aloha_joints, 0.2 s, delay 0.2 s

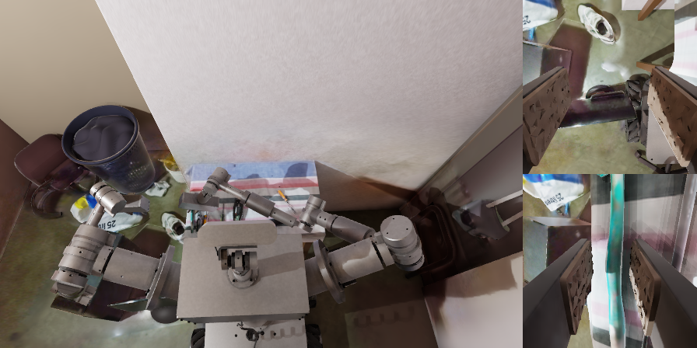R joints 158 -127 -111 -46 26 72 62, 336 256 20, 12 42 -90, 1 -91 -42, 24. L joints 87 85 -82 -137 -28 118 -39, 286 443 143, 17 0 -99, -2 -100 0, 50. Camera -191 -49 1241, 50 -1 -87, -3 -100 -1
[1.510, 1.484, -1.440, -2.388, -0.485, 2.051, -0.689, 0.64, 2.764, -2.224, -1.930, -0.798, 0.461, 1.255, 1.085, 0.30]

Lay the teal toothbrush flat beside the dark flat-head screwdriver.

[1.510, 1.484, -1.440, -2.388, -0.485, 2.051, -0.688, 0.63, 2.773, -2.219, -1.921, -0.829, 0.458, 1.292, 1.098, 0.31]
